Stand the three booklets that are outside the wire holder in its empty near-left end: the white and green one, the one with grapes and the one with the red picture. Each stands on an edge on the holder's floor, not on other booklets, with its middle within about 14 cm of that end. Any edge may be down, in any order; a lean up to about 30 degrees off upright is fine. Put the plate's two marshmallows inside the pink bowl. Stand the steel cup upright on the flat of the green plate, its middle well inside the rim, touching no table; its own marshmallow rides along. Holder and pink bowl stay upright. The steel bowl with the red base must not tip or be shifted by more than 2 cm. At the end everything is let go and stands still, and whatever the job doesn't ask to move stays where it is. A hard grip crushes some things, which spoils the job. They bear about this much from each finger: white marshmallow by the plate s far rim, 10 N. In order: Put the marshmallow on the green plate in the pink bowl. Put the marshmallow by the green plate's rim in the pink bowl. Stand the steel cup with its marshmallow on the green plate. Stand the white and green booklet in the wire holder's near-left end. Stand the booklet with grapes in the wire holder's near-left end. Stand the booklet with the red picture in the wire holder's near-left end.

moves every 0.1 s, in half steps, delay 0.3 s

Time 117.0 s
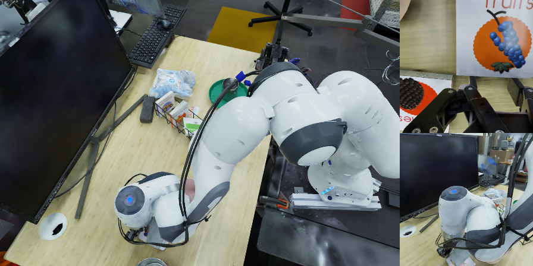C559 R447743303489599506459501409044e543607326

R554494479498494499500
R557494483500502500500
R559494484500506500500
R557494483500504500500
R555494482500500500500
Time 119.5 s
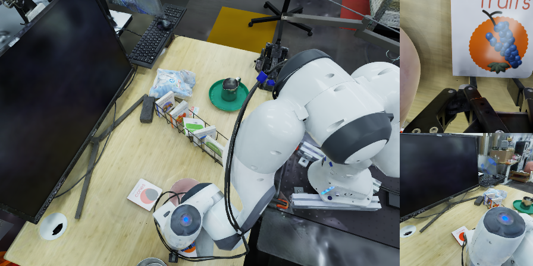C559 R476743288485599502490500400044e554594321

R554492494500498496500
R543492494
R538492494
R535492492
R535492492
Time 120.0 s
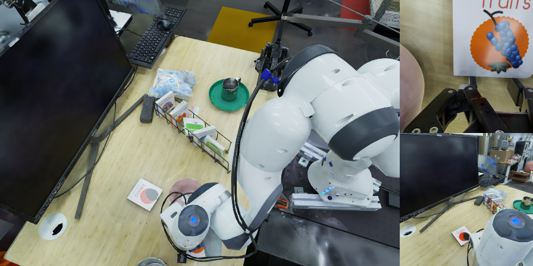C559 R483743288487599502492501400044e556592322

R535492492
R529492494
R522492495
R517492497
R512492497
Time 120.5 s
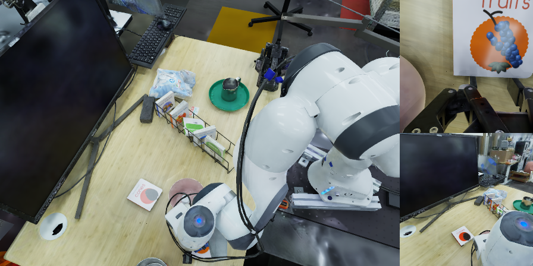C559 R487743287488599502493501400044e557591322

R511492496
R509492495
R506492496
R503494499
hold
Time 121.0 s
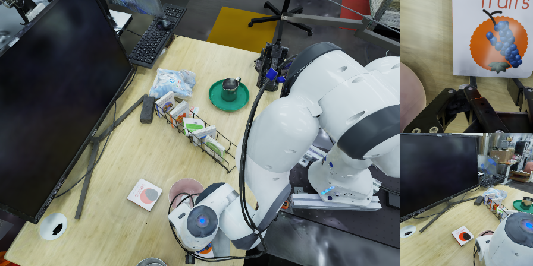C559 R489743287489599501493501400044e558590321

hold
hold
hold
hold
hold
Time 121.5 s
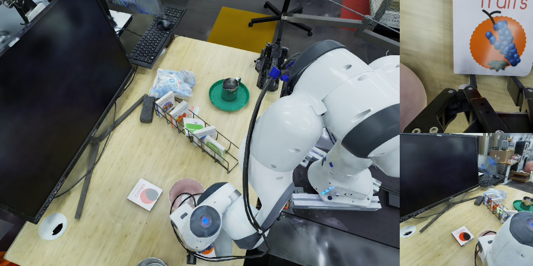C559 R490742287488599501492501400044e559589321

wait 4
R510502498
R521502497
R535502497
R544502496
R549498499
R551494500501502498500
R551492504501506498500
R551492504500510500500
R550492506500512500500
